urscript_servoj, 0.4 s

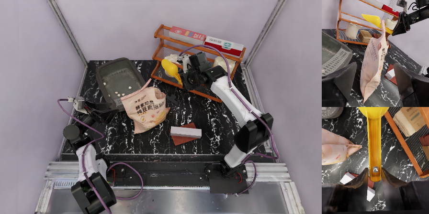R joints 27 96 96 -51 -4 -6, 369 -104 236, 54 36 -76, 56 -83 1, 21. L joints 30 42 13 60 70 -53, 229 246 264, 73 -66 18, -67 -63 41, 74. Camera -174 4 948, 51 2 -86, 1 -100 -2
servoj([0.4721, 1.6690, 1.6779, -0.8828, -0.0723, -0.1021]) # right
rq_move(190) # right
servoj([0.5260, 0.7403, 0.2234, 1.0422, 1.2245, -0.9318]) # left
rq_move(31) # left

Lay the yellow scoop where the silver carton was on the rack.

servoj([0.4777, 1.7598, 1.7800, -0.9188, 0.0496, -0.0526]) # right
rq_move(255) # right
